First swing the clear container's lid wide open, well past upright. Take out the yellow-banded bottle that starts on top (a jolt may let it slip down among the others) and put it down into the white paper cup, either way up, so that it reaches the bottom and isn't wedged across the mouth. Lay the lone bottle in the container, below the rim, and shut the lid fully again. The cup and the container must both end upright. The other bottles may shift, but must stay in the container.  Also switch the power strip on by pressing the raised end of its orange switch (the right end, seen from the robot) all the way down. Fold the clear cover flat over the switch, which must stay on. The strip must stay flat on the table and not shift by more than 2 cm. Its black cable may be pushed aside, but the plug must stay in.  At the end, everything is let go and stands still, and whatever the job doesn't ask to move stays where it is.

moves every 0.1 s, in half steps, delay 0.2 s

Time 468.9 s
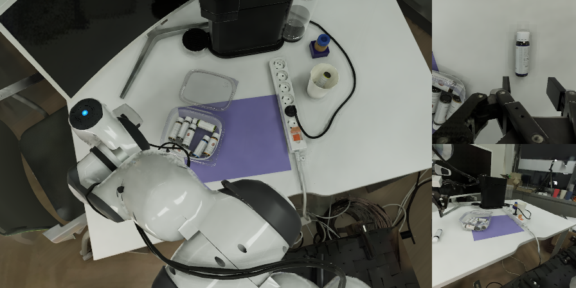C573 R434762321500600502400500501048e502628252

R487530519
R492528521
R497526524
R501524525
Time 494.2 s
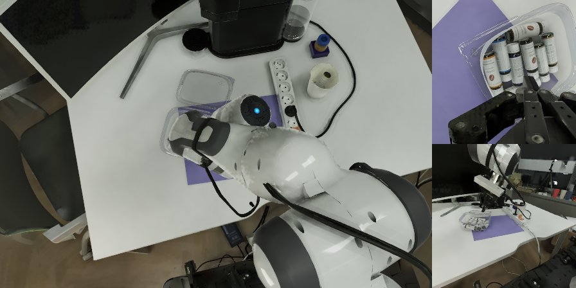C573 R490762336470594515426467558000e534617257

R469540501476526463500
R475548514479524467500
R480558523482520468500
R488550529489514476500
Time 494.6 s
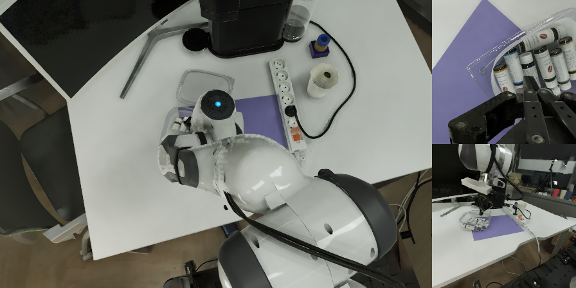C573 R486766332488599506430487570000e524618255

R493538531493508483500
R500506529502512479500
R504478526508520470500
R513462523512524463500
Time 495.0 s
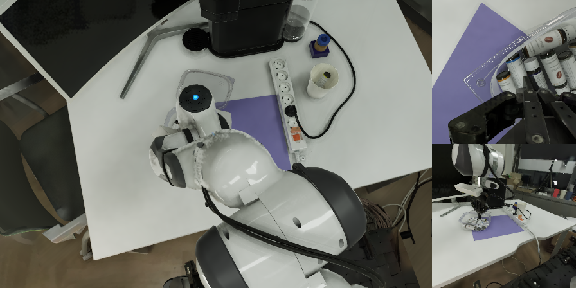C573 R485771332497600501434498575000e518622257

R520452517515528460500
R549462517516526464500
R573474520515522468500
R583486519513518473500
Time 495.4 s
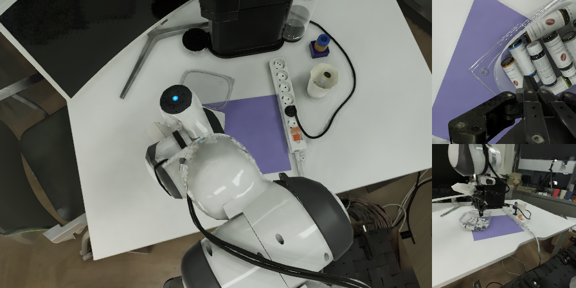C573 R488767333513599505444503583000e514621254

R592494514511518474500
R595494511511516474500
R593494512511516474500
R593494512511516474500
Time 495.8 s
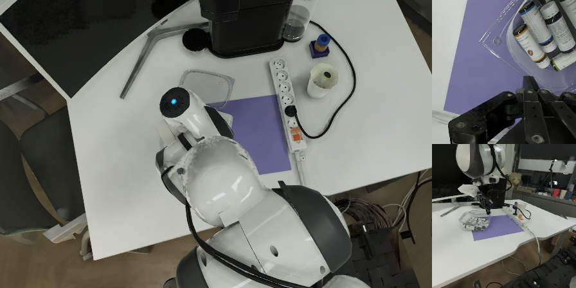C573 R500765335526596508454505588000e512621251

R594494513512516471500
R594496515512516471500
R595496517514516471500
R596498519514516471500
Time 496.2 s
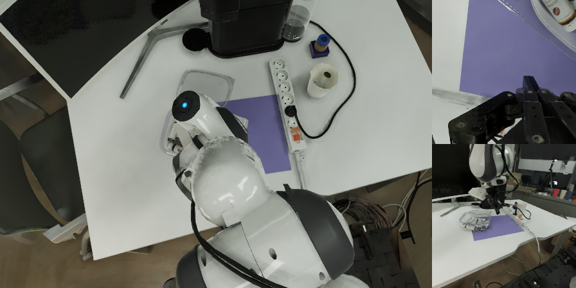C573 R515765335536593509463506593000e512620251

R594498522514516471500
R595496524514516471500
R592494527514514471500
R581494528512512471500
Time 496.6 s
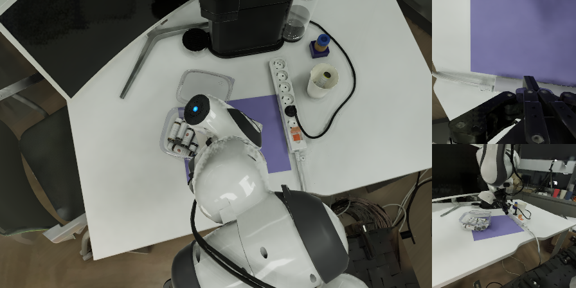C573 R530765335547588509473505596000e511621251

R567492528511508474500
R554492527511506476500
R544490528511504480500
R536488529509502481500
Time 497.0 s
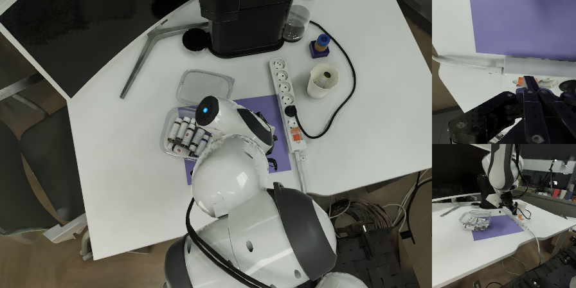C573 R542766335555583507481504598000e508624253

R530488529509500483500
R526486530510500484500
R523486529508500485500
R521488529508500485500
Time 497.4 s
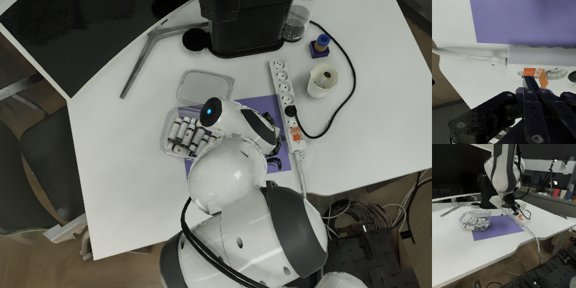C573 R548766335559580507484503599000e506626253

R521488529508498485500
R517486530508498485500
R511486530507496488500
R505486530507496489500
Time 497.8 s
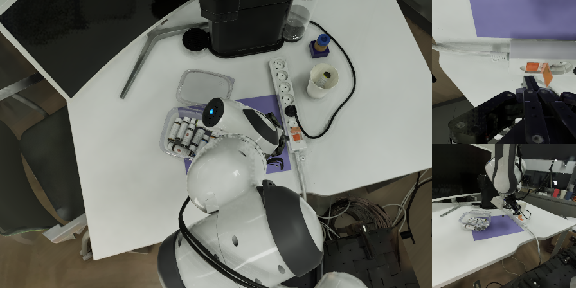C573 R551766335561579506487503599000e505627254

R503486530507496489500
R503486530507496489500
R503486530505494490500
R500488529506496492500
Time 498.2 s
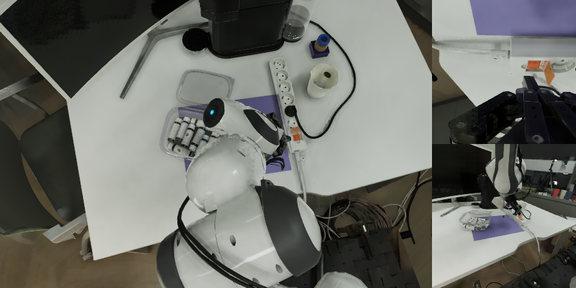C573 R551766335562578506487502599000e505627254

R501492523504498493500
R500494515
R502498508
hold
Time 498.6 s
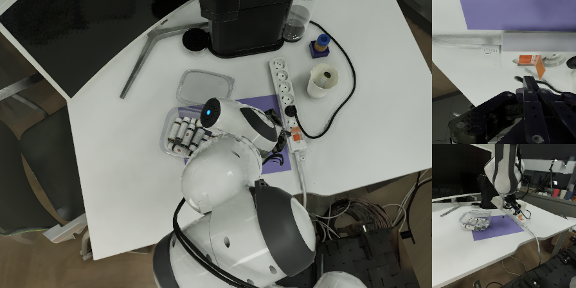C573 R551765338565576510485500599000e503628254

hold
hold
hold
hold
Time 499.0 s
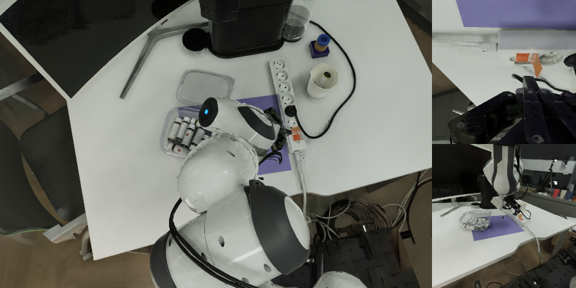C573 R552765339566575510485500599000e502629254

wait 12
R499500496
R499502496
R499502496
R499502496
R519514501
R539528505
R555540510
R564548518
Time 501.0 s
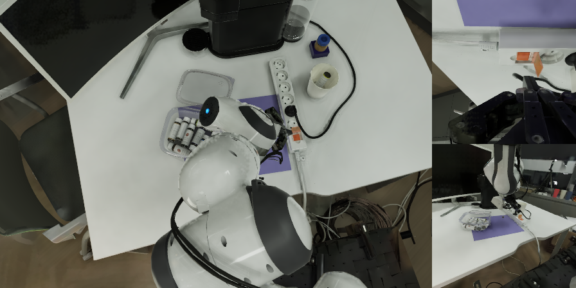C573 R553765338566575509486500599000e503629255

R552542520
R541544519500494500500
R529544520499492498500
R519536521501492498500
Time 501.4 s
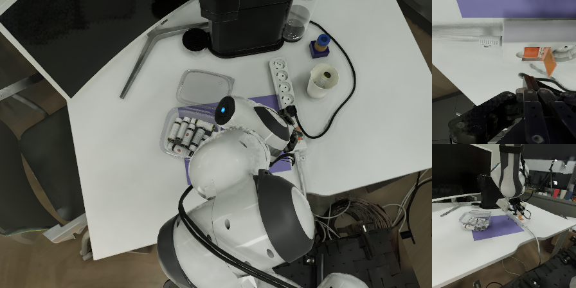C573 R561769338565576507488501599000e504631259

R515536523501492498500
R513534523501492498500
R509530524501494498500
R508530525503494497500
